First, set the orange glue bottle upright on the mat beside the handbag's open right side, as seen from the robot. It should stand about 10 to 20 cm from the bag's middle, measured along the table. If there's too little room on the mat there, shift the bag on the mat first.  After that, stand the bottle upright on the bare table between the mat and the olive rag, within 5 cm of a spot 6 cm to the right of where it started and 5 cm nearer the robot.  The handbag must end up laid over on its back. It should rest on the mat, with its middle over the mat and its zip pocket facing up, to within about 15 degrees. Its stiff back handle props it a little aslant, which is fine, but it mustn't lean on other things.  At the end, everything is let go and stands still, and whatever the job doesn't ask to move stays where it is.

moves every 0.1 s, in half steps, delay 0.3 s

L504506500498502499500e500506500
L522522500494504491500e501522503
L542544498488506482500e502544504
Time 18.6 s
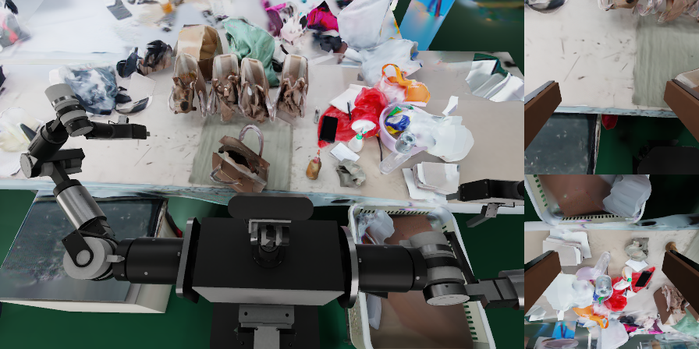C559 R639681338497594533400494506074e705656288 L389696407502581558600498500075e323687370

L558564495483510475500e503564502
L572576487476512468500e504582498
L582584479470510462500e506594494
L589584472467506455500e505606484
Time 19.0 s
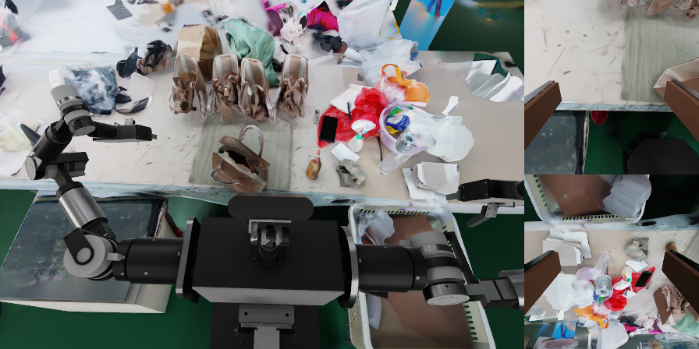C559 R639681338497594533400494506074e705656288 L396702407513584553599488496075e323693370

L591578466463504450500e506614473
L589570462461500449500e506616461
L583560460460496448500e506614449
L572548463457492449500e506610439
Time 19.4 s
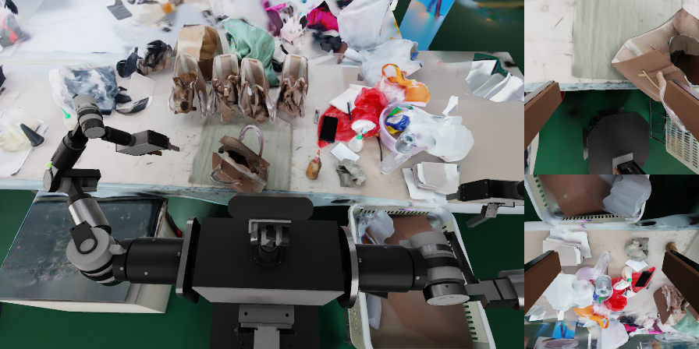C559 R639681338497594533400494506074e705656288 L412717403539585536592461495074e324711369

L557538470456488450500e506602432
L545528479459484452500e504592427
L531524485462482459500e503578426
L521520490467484467500e503562433
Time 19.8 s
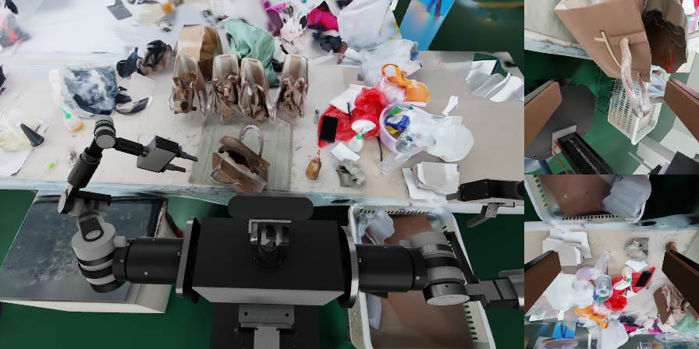C559 R639681338497594533400494506074e705656288 L431729396570570514569429514074e325735358

L514516497472486473500e503548443
L507512500480488480500e503534454
L503508499489494488500e501518472
L501504498495498497500e499506490
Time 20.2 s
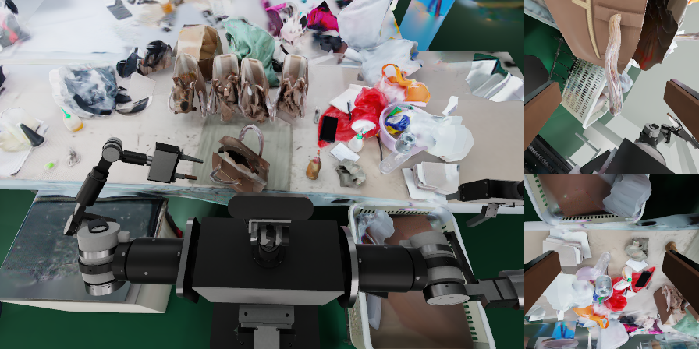C559 R639681338497594533400494506074e705656288 L438733393588547507540419542074e326752343

hold
hold
hold
hold
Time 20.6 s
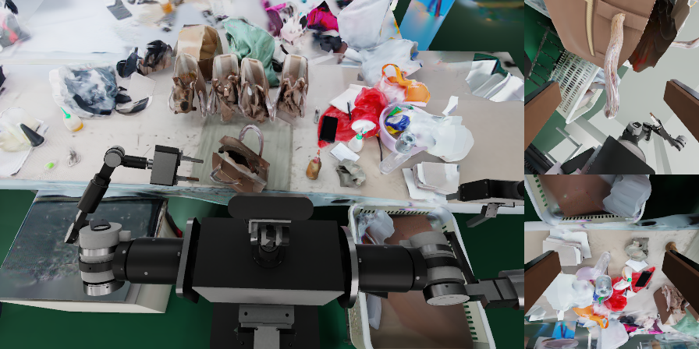C559 R639681338497594533400494506074e705656288 L439735393592539508530420552074e326756337

L510504499500500500492
L521510501500500500492
L523512501
L523510501500502500491
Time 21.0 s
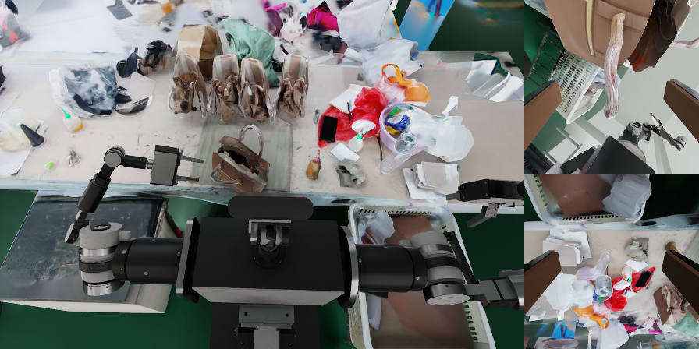C559 R639681338497594533400494506074e705656288 L440735393592539508530420552072e327756337

L525510502500502500491
L525510502
L523512501500500500490
L523512501501502498491
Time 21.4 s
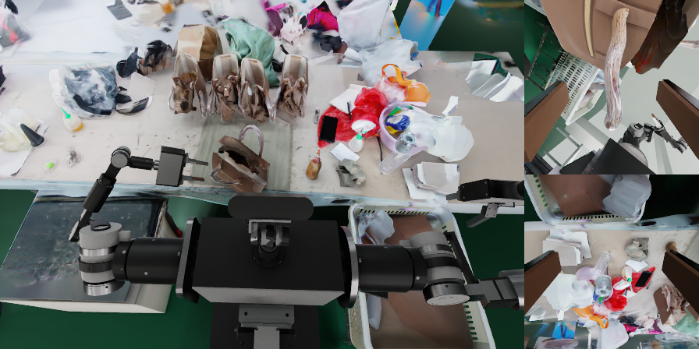C559 R639681338497594533400494506074e705656288 L445737393592539508530420552062e329758339

L523510501
L523510501500500500490
L525512502500500500490
L523510501
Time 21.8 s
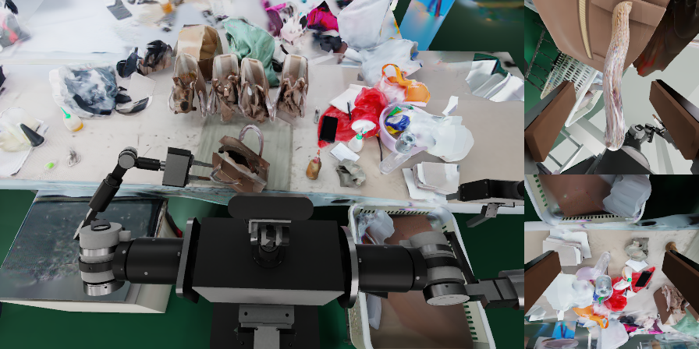C559 R639681338497594533400494506074e705656288 L449739393592539507530419551053e332760340

L512506500500500500460
L503502499499500502460
L500500500500500500478
L500500500500500500489
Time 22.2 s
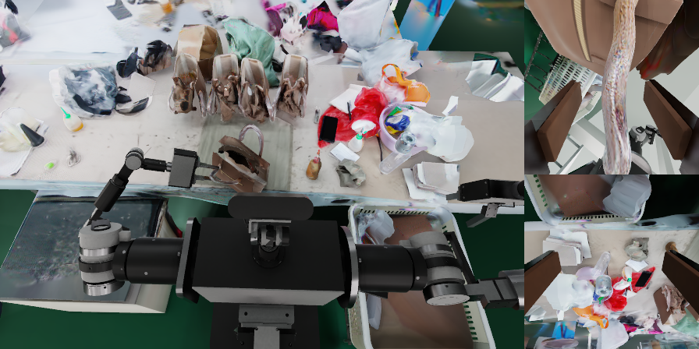C559 R639681338497594533400494506074e705656288 L454742394592539507530419551034e335761342

L500500500500500500489
L500500500500500500489
L500494500
L500484500
L500470526500506500490
L499462549500512500490
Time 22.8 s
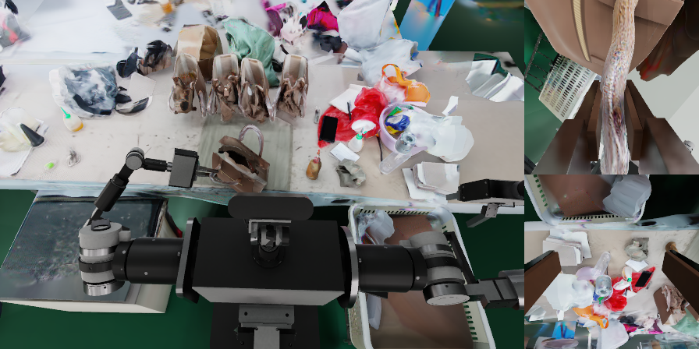C559 R639681338497594533400494506074e705656288 L454742394592539507530420551012e336761343

L500454562501514498490
L501450569501514498490
L502470542502508501490
L501490510
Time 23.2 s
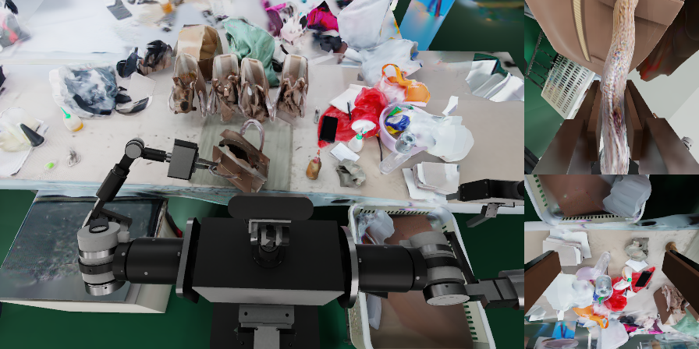C559 R639681338497594533400494506074e705656288 L454736400592539501534420550012e338757351

hold
hold
hold
L500500507e503500502
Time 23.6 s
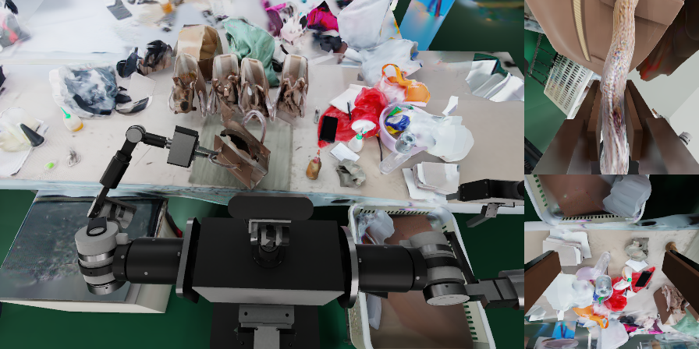C559 R639681338497594533400494506074e705656288 L454731407592540497536420548012e342752360

L500506526500502500490e513496513
L500514548499506502490e522488528
L500518562499510502490e531480541
L501518572501514503490e540474549
L502518575499514502490e546468554
L501514572500514500490e547466552
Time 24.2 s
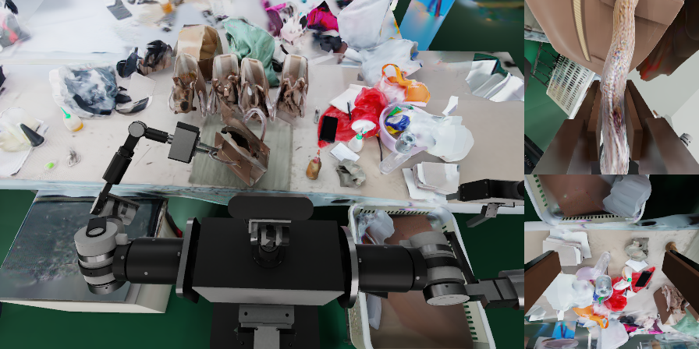C559 R639681338497594533400494506074e705656288 L454733415591540494538420547012e346751364

L500510562501516498490e547464549
L501506553499514497490e545462545
L502502544499512497490e538466537
L501498532499510497490e529472528
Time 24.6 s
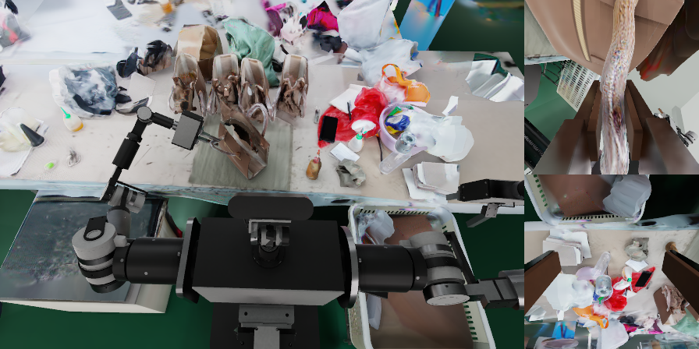C559 R639681338497594533400494506074e705656288 L454738430590541484544421542012e355744374

L501498517e516484515
L501498506e505496503
hold
hold
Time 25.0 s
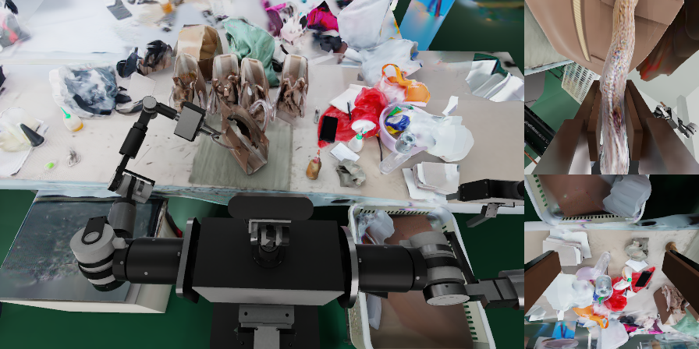C559 R639681338497594533400494506074e705656288 L454738438589540476546420539012e362738382

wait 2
L500510500501500498490
L500518500
L500518500
L502514501
L500508500500500500535
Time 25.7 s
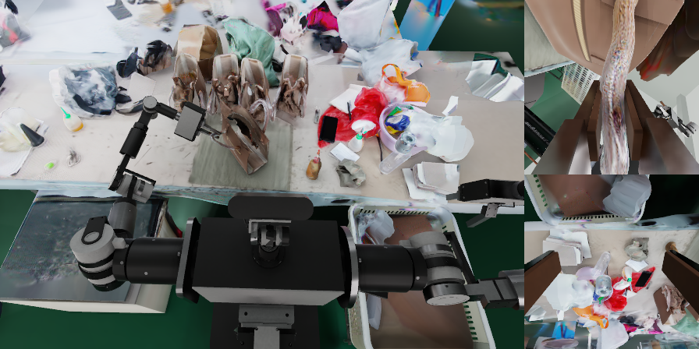C559 R639681338497594533400494506074e705656288 L454739439589539476546420538012e363738382

L500502500500500500535
L500500500500500500520
hold
hold
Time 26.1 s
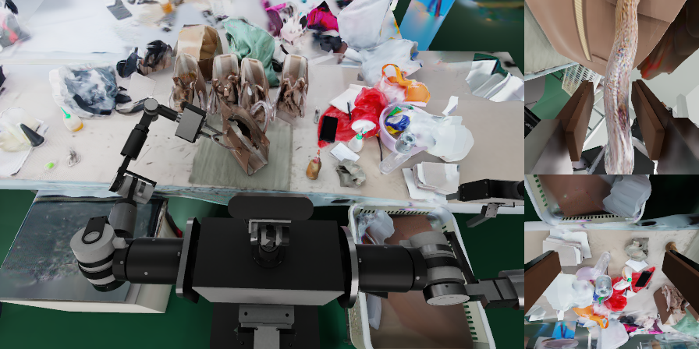C559 R639681338497594533400494506074e705656288 L454742439589539476545420538037e362739381

hold
L487494499508488505500
L475486498514476511500
L469484497515474514500
L469484497516474513500
L467484496516472513500
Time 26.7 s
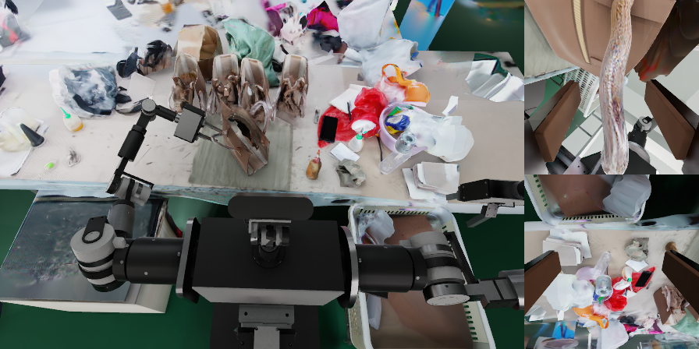C559 R639681338497594533400494506074e705656288 L453741439589541481545419538046e360740380

L467484496515472514500
L468484498515474514500
L468484498516474513500
L481492497510484506500
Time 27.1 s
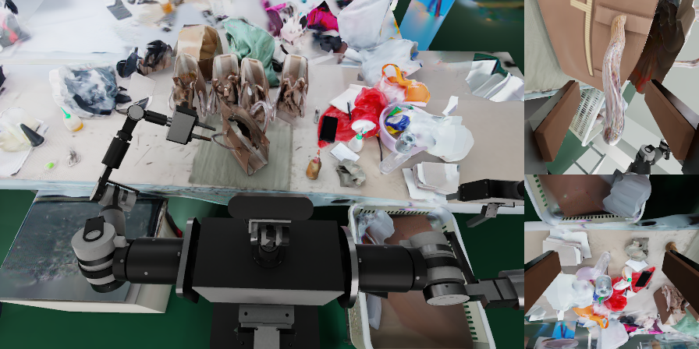C559 R639681338497594533400494506074e705656288 L447737438586550505545419538046e347741372

L495500497
hold
hold
hold
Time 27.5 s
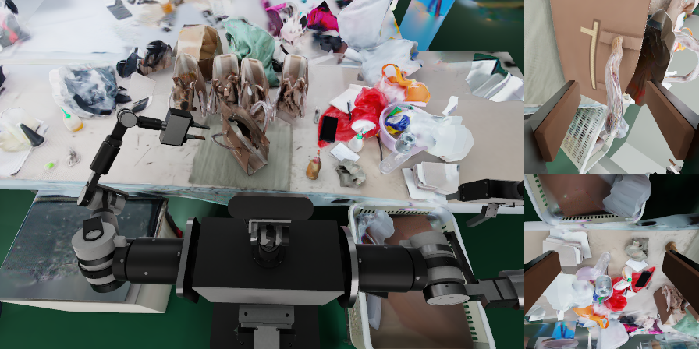C559 R639681338497594533400494506074e705656288 L441734438579556524545419538046e338740367

R497500505e498494503
R484498521497504501500e491474511
R469496542497510501500e479448522
R456498562496512500500e467428533
R443504582494514498500e453410548
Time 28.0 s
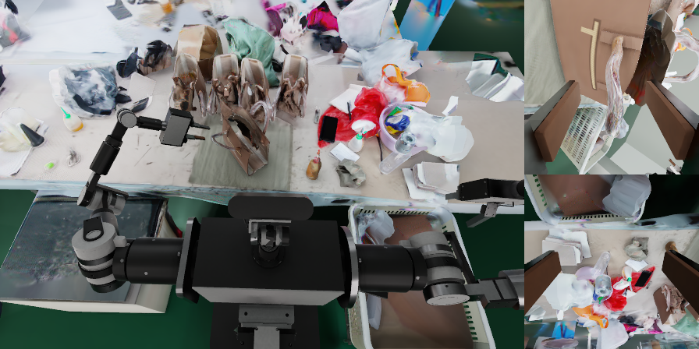C559 R638681339497594533400494507074e704654289 L441734438579556524545419538046e338740367

R432516599495518497500e436400563
R423532612496518495500e420396580
R415550621497518493500e402400596
R412568626500516493500e385408609
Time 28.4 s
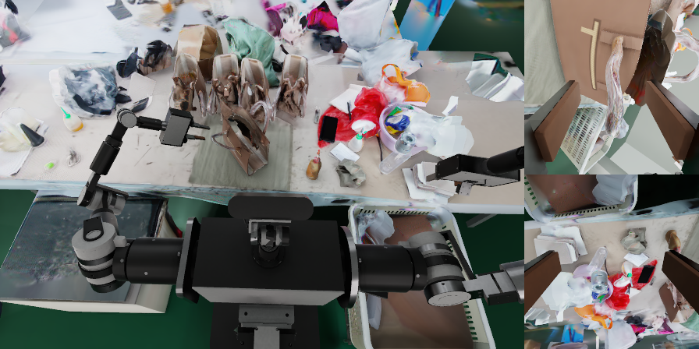C559 R626681354499595531402494517074e696638297 L441734438579556524545419538046e338740367

R409588627501514491500e369424618
R405606622502510489500e355440626
R404620612504504491500e346462625
R404630598505500492500e343484618
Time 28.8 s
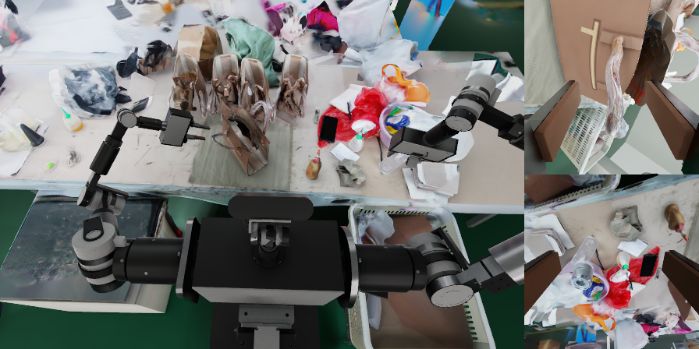C559 R607692382507595531405497530074e674619318 L441734438579556524545419538046e338740367

R404636583507496493500e341502610
R405636563506492494500e345518597
R407632545504488498500e354530582
R412622529502486497500e370538566
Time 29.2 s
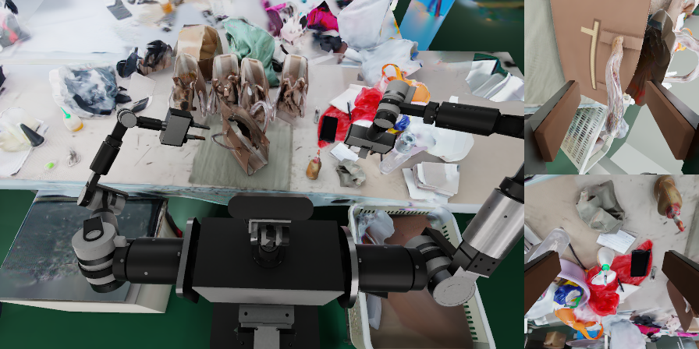C559 R586718406512593535405500533074e642611343 L441734438579556524545419538046e338740367

R424606515501486498500e387540551
R435586506502488501500e409536534
R452562500500490500500e434528522
R472538496500494500500e462516511
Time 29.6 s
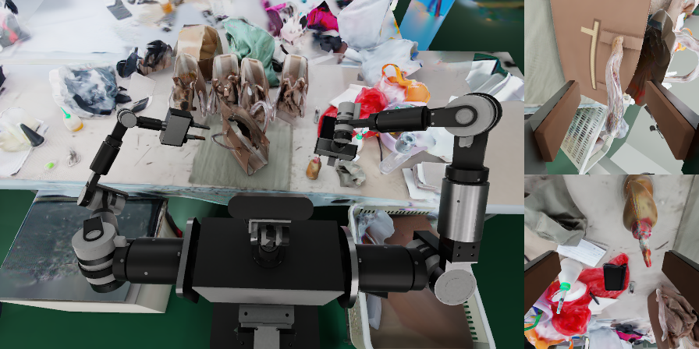C559 R566745415510591539403500524074e613617359 L441734438579556524545419538046e338740367

R491514499e486506503
hold
hold
hold
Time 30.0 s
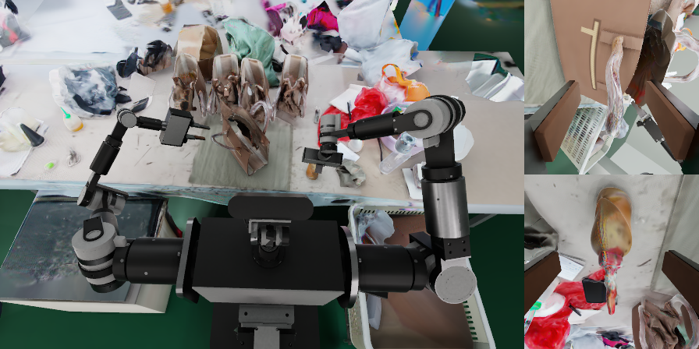C559 R557756415507591540402500519074e601622364 L441734438579556524545419538046e338740367

hold
R501512503
R502522508
R503526509e513528528
R501518506e520526525
R498520506
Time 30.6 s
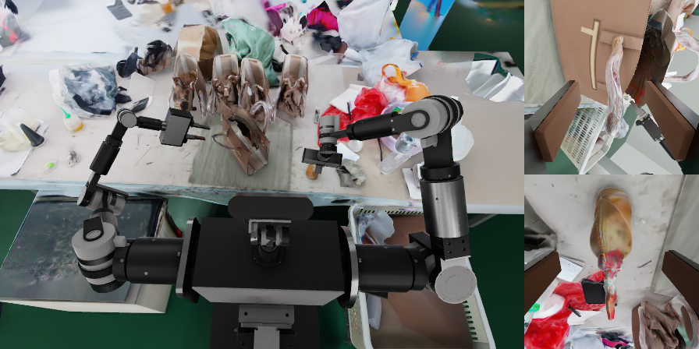C559 R557757416507591541402500519074e600623364 L441734438579556524545419538046e338740367

R501524510
R502526508
R501518506e516524520
R503520507e521528523
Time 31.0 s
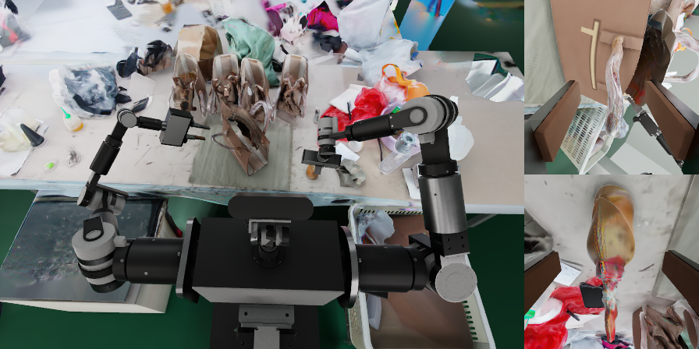C559 R558762418507591541402500519074e602628369 L441734438579556524545419538046e338740367

R500526507
R502526508
R500518507
R500518507e517526518
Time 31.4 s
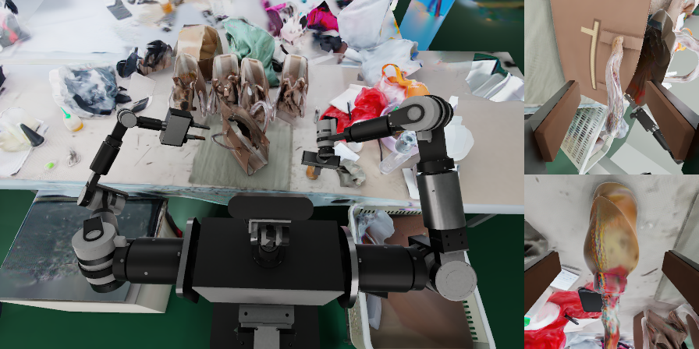C559 R558767419507591541402500519074e603633373 L441734438579556524545419538046e338740367

R502524508497500501500e519532522
R502528508
R503518507
R501518506
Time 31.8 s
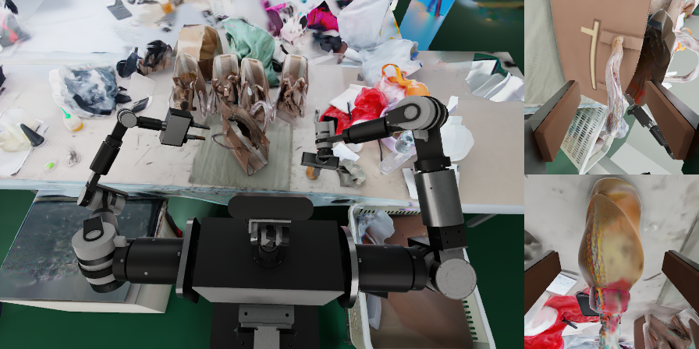C559 R559771421508591541402500518074e604637376 L441734438579556524545419538046e338740367

R502522508e511528516
R502524508e514532519
R498520506
R501510503500500500477
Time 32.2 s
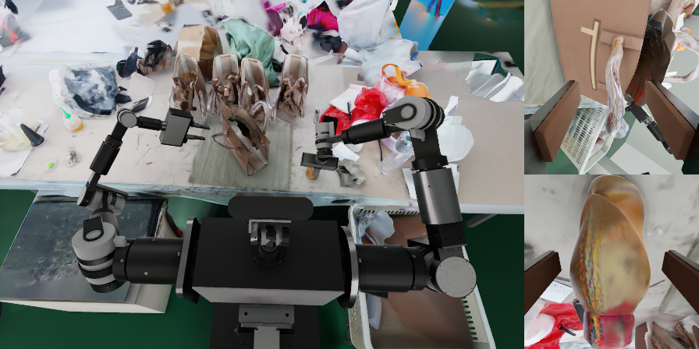C559 R559775423507592539402500519074e605641379 L441734438579556524545419538046e338740367

R500502500500500500477
R500500500500500500490
R500500500500500500492
R500500500500500500492
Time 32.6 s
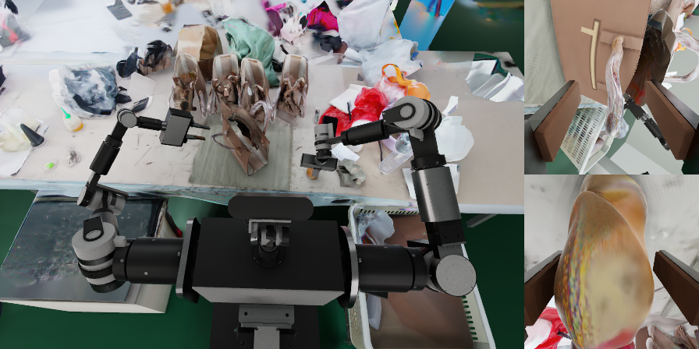C559 R559779424507592540402500518061e606646381 L441734438579556524545419538046e338740367

R500500500500500500492
R500492500
R500482500
R475470498e504494498
R453460496e491496496
R467476496
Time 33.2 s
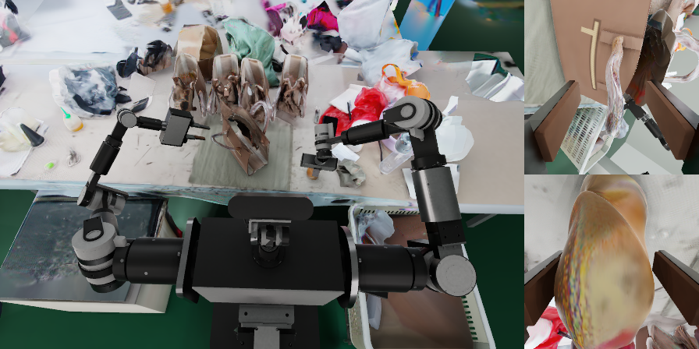C559 R559778424507592539402500518060e606645381 L441734438579556524545419538046e338740367

R491494499
hold
hold
R492500502500498500490e497502501
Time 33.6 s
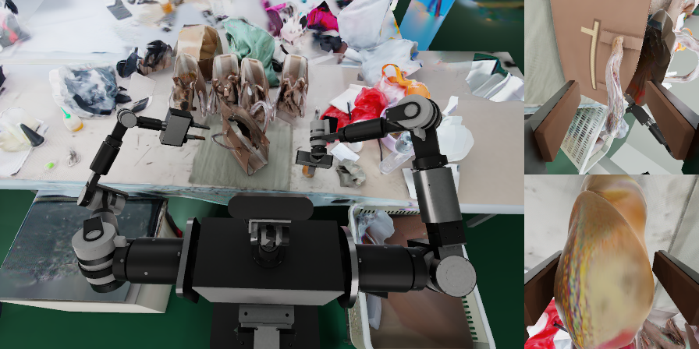C559 R553772423507592539402500518060e606644380 L441734438579556524545419538046e338740367

R468502501500488500490e491508503
R442506498497474501490e481516507
R418508497497464501490e476522508
R402508497498458499490e467530510
R391508492498454499490e465534511
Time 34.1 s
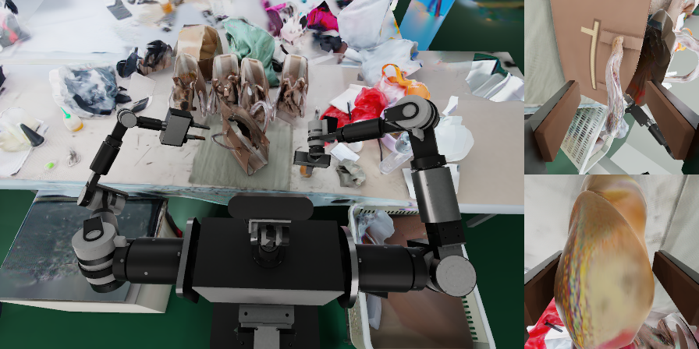C559 R548773424504592540401500511060e604646381 L441734438579556524545419538046e338740367

R387506487499454502490e463534509
R391504485501454503490e464532508
R400502486502458501490e468532506
R414500485502464501490e471528505
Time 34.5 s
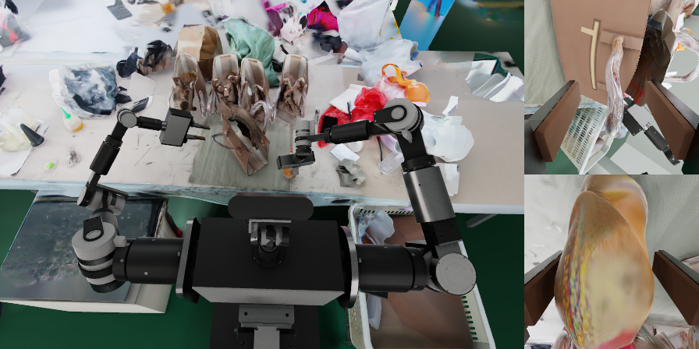C559 R527774423492592538402501478060e597652383 L441734438579556524545419538046e338740367

R435500487502472501490e479520503
R462500492502484501490e487512501
R485500497e496504500
hold
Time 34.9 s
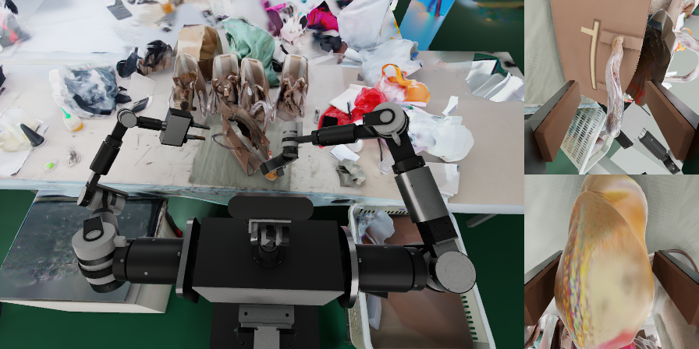C559 R507774420480592535413500450060e591658384 L441734438579556524545419538046e338740367

hold
hold
hold
R499510497
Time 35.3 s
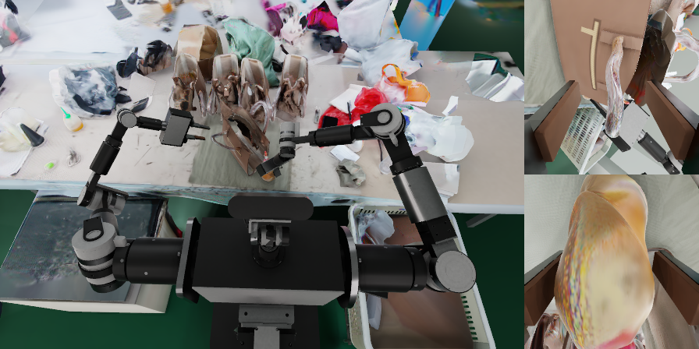C559 R504774419478591534416500446060e590659384 L441734438579556524545419538046e338740367

R499520497499502502490
R500518500
R500514500e513532513
R500508500500500500515e514528511
R498504499499500502515
R500500500500500500507
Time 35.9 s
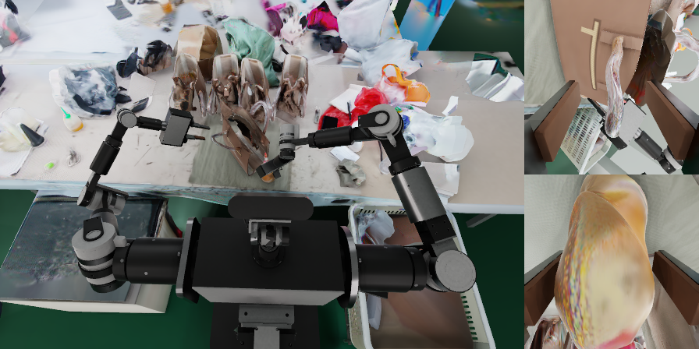C559 R504777419478591534415500447060e589661384 L441734438579556524545419538046e338740367

hold
hold
hold
R508470488
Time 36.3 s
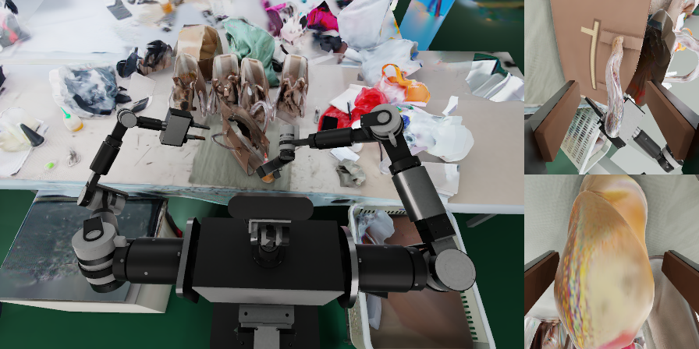C559 R504778419478591534415499447074e591663385 L441734438579556524545419538046e338740367

R515438476
R518426476
R518426476e537460491
R510458488e525486497
R501490498
hold
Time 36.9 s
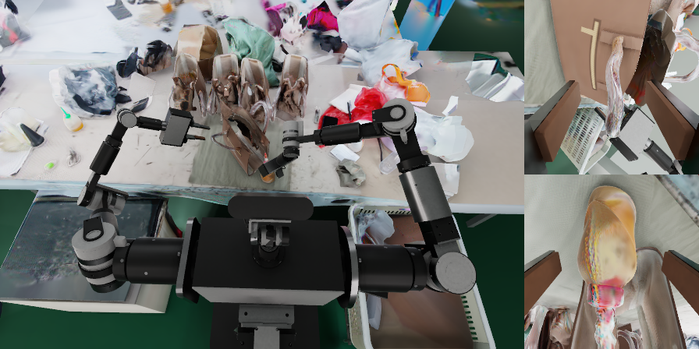C559 R506768415478591534415499447074e595655384 L441734438579556524545419538046e338740367

hold
R498510503
R495522508
R495524508
R495524508
